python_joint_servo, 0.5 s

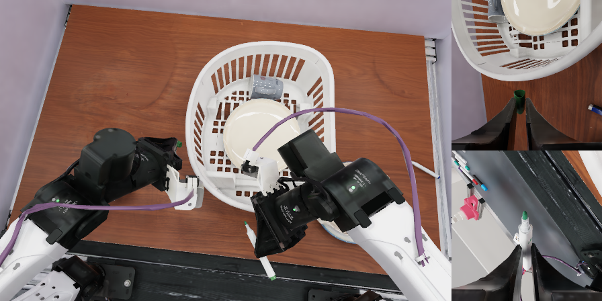R joints 37 87 78 -75 -42 6, 123 -63 220, -37 58 -73, 42 -60 -68, 12. L joints -29 66 49 -21 14 71, 300 127 200, 54 -59 -61, -72 5 -69, 11. Camera 144 3 778, 26 3 -96, 11 -99 0
right.servo_j([0.652, 1.525, 1.364, -1.311, -0.737, 0.102])
right.gripper.move(0.012)
left.servo_j([-0.514, 1.154, 0.863, -0.373, 0.241, 1.248])
left.gripper.move(0.011)

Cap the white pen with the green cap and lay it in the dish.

right.servo_j([0.614, 1.519, 1.378, -1.346, -0.794, 0.141])
right.gripper.move(0.000)
left.servo_j([-0.716, 1.031, 0.767, -0.194, 0.214, 1.349])
left.gripper.move(0.000)
